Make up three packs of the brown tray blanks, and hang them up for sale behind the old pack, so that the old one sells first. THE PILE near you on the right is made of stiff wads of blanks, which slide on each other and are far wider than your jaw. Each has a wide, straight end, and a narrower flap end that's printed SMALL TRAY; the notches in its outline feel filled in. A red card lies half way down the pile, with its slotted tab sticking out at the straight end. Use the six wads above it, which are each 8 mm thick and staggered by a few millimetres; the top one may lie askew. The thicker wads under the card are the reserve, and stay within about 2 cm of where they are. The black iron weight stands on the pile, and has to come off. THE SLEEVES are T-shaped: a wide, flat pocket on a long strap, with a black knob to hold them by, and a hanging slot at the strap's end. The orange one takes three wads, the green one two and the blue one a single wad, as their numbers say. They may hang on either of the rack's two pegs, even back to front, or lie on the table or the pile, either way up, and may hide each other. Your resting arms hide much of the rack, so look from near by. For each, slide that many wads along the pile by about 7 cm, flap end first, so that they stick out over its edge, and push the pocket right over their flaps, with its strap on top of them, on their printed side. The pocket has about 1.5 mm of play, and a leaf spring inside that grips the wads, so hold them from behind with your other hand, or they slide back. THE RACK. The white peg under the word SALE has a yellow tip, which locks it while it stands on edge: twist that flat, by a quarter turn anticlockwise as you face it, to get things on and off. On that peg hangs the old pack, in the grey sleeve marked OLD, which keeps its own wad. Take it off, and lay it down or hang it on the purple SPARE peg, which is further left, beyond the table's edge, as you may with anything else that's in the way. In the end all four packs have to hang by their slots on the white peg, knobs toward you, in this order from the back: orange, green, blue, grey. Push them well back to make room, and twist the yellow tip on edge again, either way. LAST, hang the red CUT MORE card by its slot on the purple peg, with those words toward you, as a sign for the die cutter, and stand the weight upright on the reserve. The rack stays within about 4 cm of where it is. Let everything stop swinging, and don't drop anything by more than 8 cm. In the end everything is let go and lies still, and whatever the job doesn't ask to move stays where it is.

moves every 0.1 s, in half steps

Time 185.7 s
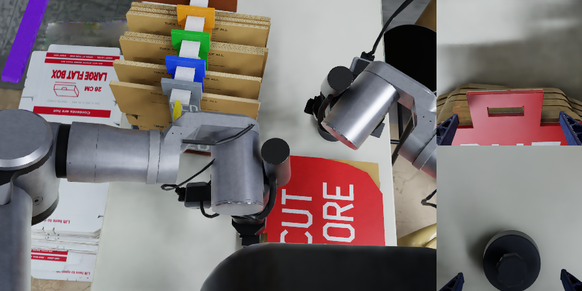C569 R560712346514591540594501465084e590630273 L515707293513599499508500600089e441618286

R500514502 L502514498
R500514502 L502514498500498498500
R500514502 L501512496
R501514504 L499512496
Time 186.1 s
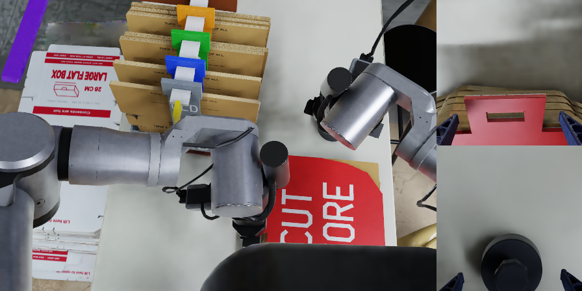C569 R560715347514591540594501465084e589631273 L516709293514599499507499600089e441620286

R500510502 L500508498
R500506500 L500506498
L502504498
L502504498
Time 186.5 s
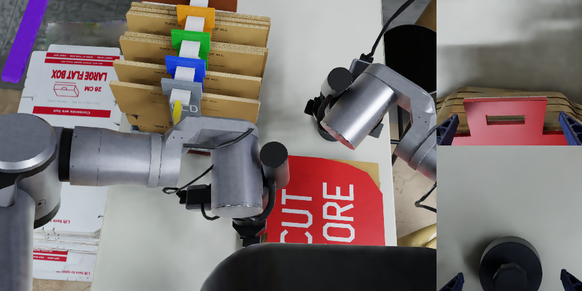C569 R560716348514591540594501465084e588631273 L516710293514599499507500600089e441620286

L500502498
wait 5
R500500500500500500460 L500500500500500500460
R500500500500500500460 L500500500500500500460
R500500500500500500460 L500500500500500500465
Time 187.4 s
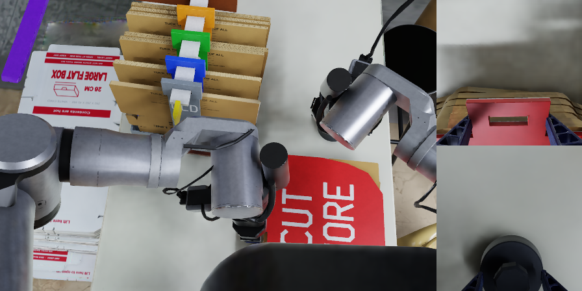C569 R560716348514591540594501465045e588631273 L516710293514599499507500600063e441620286

R500500500500500500460 L500500500500500500477
R500500500500500500461 L500500500500500500477
R500500500500500500473 L500500500500500500477
R500500500500500500473
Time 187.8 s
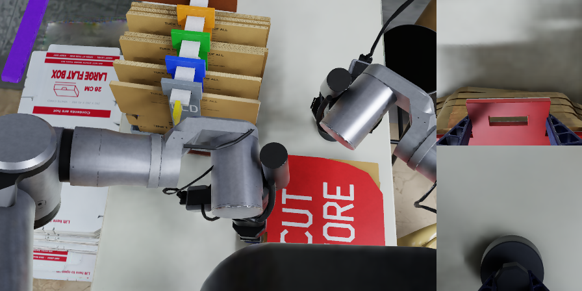C569 R560716348514591540594501465027e588631273 L516710293514599499507500600064e441620286

R500500500500500500473
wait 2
L496478501
L494454501500502502490
L475446508507510505490
L453454510512518508490
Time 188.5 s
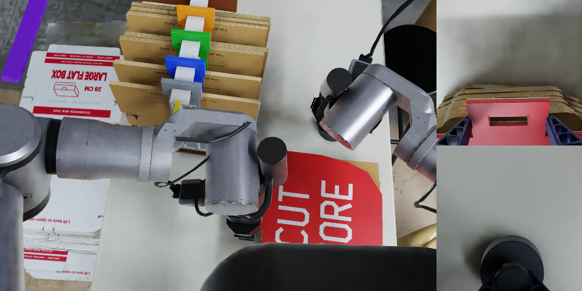C569 R560716348514591540594501465027e588631273 L511702294512599501512498599064e438615287

L445462510512520510490
R500486498 L445466510512520510490
R500472498 L439466513514522512490e460478493
R500462502 L443470512514520510490e462484490
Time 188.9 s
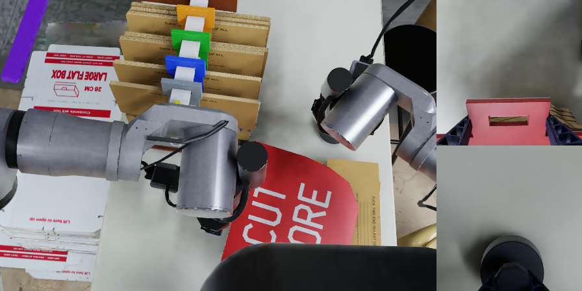C569 R560714346514591538594500465027e590630273 L499695296504599509528490595064e430609286

R495446493 L447470509512520508490
R488434478 L439468513512522510490
R485436474504500501490 L446470516514520510490
R486444466 L446472517514520510490
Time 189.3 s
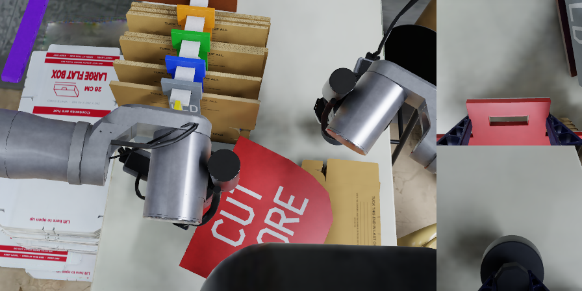C569 R559703340515591539593500464027e595627272 L487690299500598518543484589064e422603284

R486448456 L440472519514522510490
R487454458 L445474520514518508490e455484477
R486462454 L447476519514518508490e457488475
R488468443 L443474522516520509490
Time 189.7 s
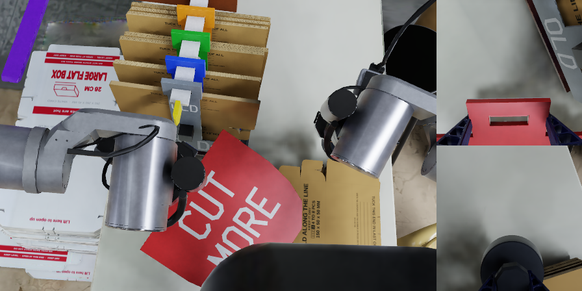C569 R557696329515591539593500464027e600625269 L475685304497596528557478579064e413599279

R488474445e519504482 L447476521514518508490
R488482445e517506483 L447478521514518508490
R489488439 L446476528516518509490
R490492441 L449480523516516507490
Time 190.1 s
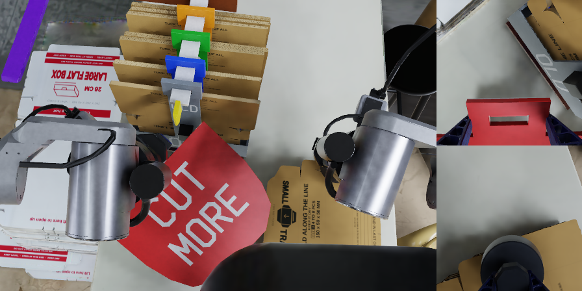C569 R554694316514591539593501464027e603626266 L464680309496592540569474568064e404594272

R490494441 L452480525516518507490
R491498437 L447482523516518509490
R489502439e508490499 L452482525516516507490e462492456
R490504441e507488503 L451482523516516507490e463492452
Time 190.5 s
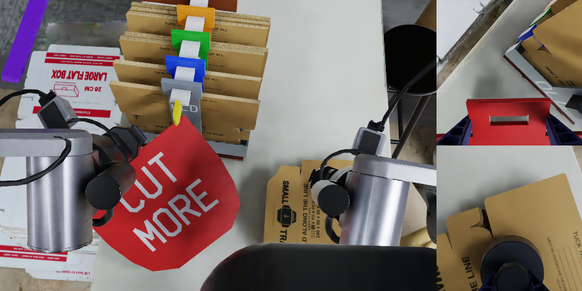C569 R552695302514591539593501464027e605627263 L453676315496586551579471555064e396590263

R490504441 L450478527520516509490
R490506445 L455482524516514507490
R493512469 L453484522518516509490
R497514494e498486511 L444478530524518512490
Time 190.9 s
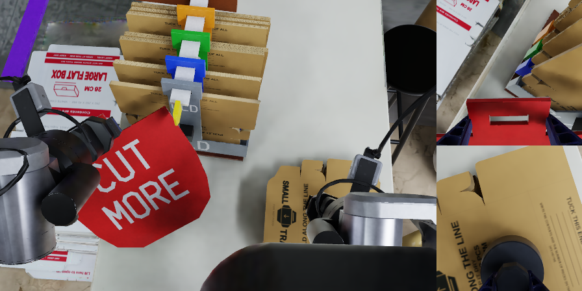C569 R551698293514591539594501465027e605629262 L443671321498577564587470539064e390587252

R500510502e499476516 L460490513514512508490
R503504506 L462488515516512507490
R501504506 L452478525526518512490
R499500506 L443480520527518516490
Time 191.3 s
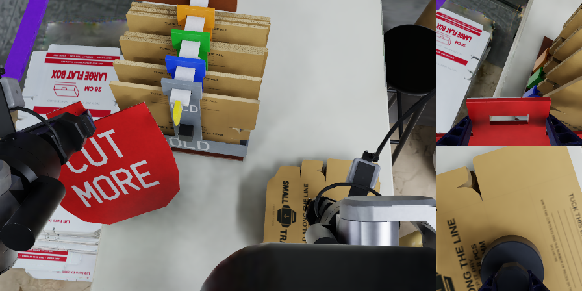C569 R551699293514591539594501465027e605626264 L434666326501565576593472523064e387584243

R499500506e496482515 L446482516527516514490
R499500506e497476517 L448482515529514513490
R499500506 L447486513529514515490
R499500506 L453486510527514516490
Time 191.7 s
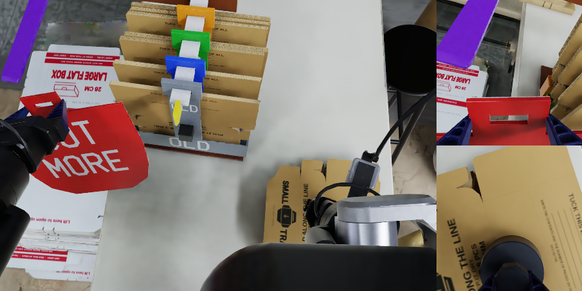C569 R551699293514591540594500465027e605624266 L426662330505548587597477506064e385581236

R499500506 L452488506527512518490
R499500506 L454486506529512517490
R499500506e496480515 L454488506527510518490
R499500506e497476517 L470496503516506511490
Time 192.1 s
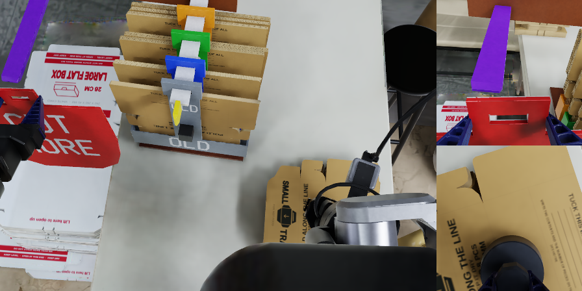C569 R551699293514591540594500465027e604622267 L417658331510529595599491492064e384582234

R499500506 L478496504514506508490
R499500506 L479488508518508509490
R499500506 L475492506518506509490
R499500506 L483496505511502506490
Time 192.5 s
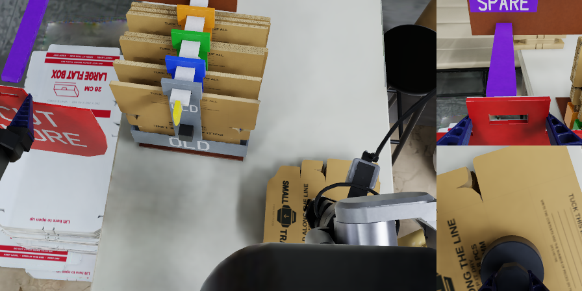C569 R551699293514591540594500465027e604621268 L413656332514518597599498486064e384584234

R499500506e498482511 L491500508
R499500506e496480513 L498498513
R499498506 L501496516
R499498506 L503494518
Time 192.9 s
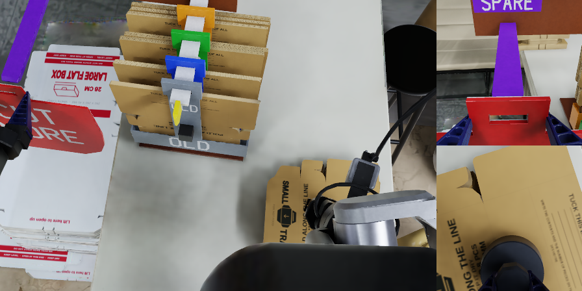C569 R551699293514591540594500465027e604618269 L412656333513518597599499487064e384585235

R499500506 L503494518504502501490
R499500506 L503494516
R499500506 L502494510
R499500506e497490507 L503494506
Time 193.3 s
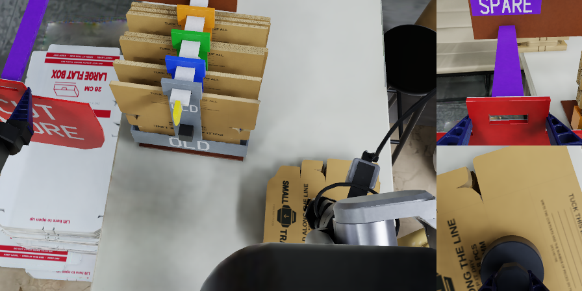C569 R551699293514591540594500465027e604618269 L413656335514517598599500486064e384586236

R499498506e497490507 L503496504
R499498506 L503496504
R499500506 L501496504
R499500506 L501496504
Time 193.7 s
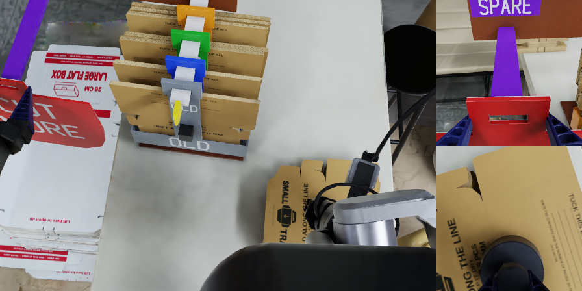C569 R551699293514591540594500465027e604617270 L413656336514517598599500486064e384586236

R499498506
R499498506
R499500506
R499500506
R499498506500500500533 L499500506498500498490
R499498506500500500533 L500498514
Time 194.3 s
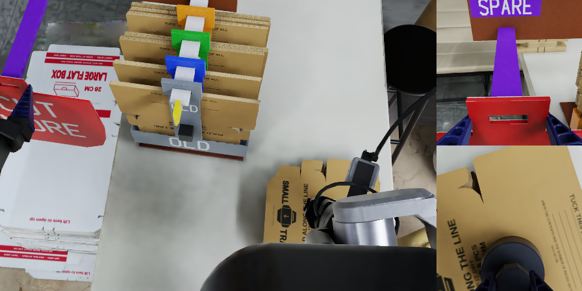C569 R551699293514591539594500465042e604617270 L413656337514517598599499486064e384586237

R505474515502500500527 L501498528
R506454523502500500508 L504500534
R506460521 L504498526
R505472515 L502498526
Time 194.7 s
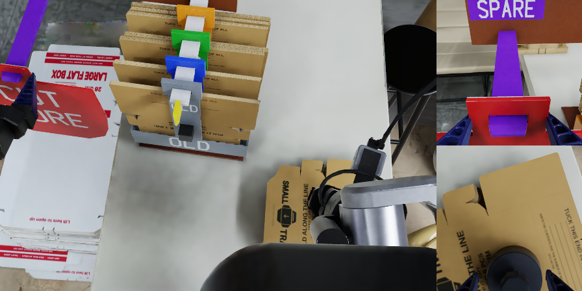C569 R552693296514591540594500465059e605613271 L414656342514518597599499486064e385588239

R506478509 L504498532
R504478511e503470506 L504498532502500500490
R504482510e501470506 L504498526
R503484508 L501500520
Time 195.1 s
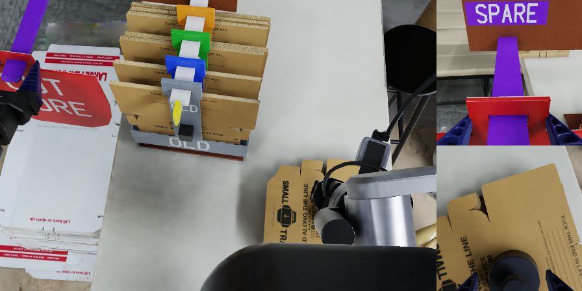C569 R552690298515591540594500465059e605608271 L414656348514517598599499486064e385590242

R503488504 L501500516
R501490506 L500500514502500500490
R503490506 L502500512
R503490506 L502500512
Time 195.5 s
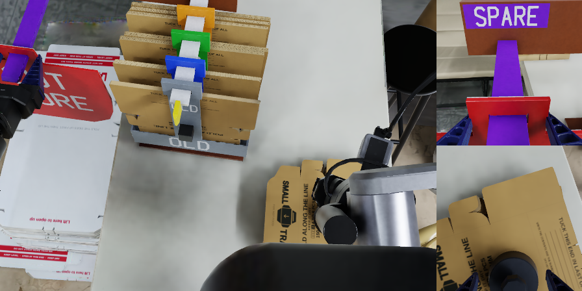C569 R553688299515591540594500465059e605607272 L415656350514516598599499486064e386592243

R503488506 L500500514
R501492504 L502500510
R500496502
Re500488502
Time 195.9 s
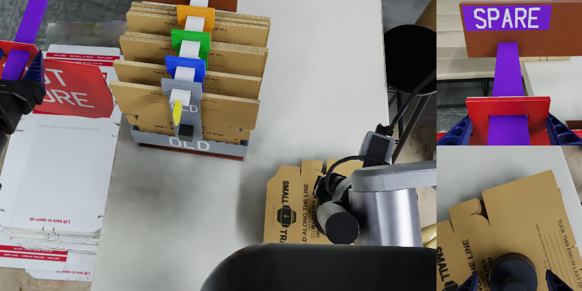C569 R553687299515591540594500465059e605606272 L415656352514516598599498486064e386592244

Re500488502
R502496502
hold
hold
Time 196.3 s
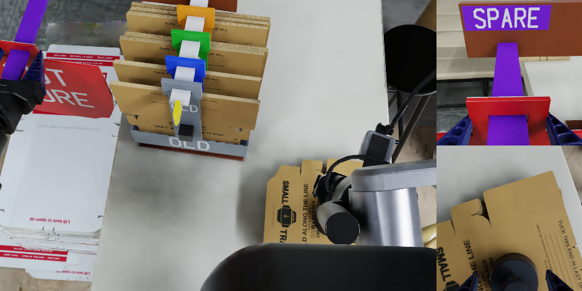C569 R553687299514590540594501465059e605605272 L415656352514516598599499486064e386592244

hold
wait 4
L500500500502500500527
L500500500502500500527
L498502498500498500521
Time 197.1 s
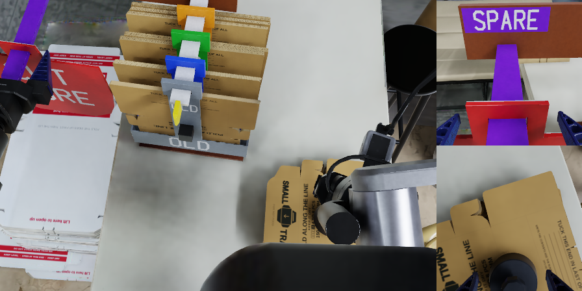C569 R553687299515590540594500465059e605605272 L415655352514515598599499486086e386592245

L498502498
hold
hold
hold
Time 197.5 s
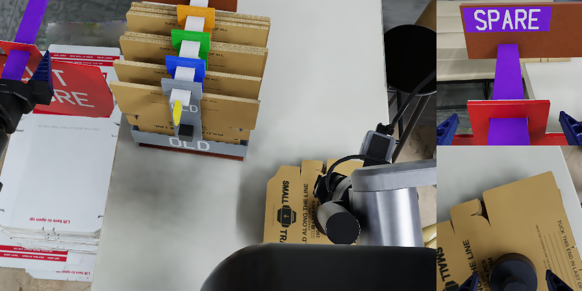C569 R553687299515590540594500465059e605605272 L415655352513515598599499487089e386592244

L496498468
L492494444
L490496443
L495498468
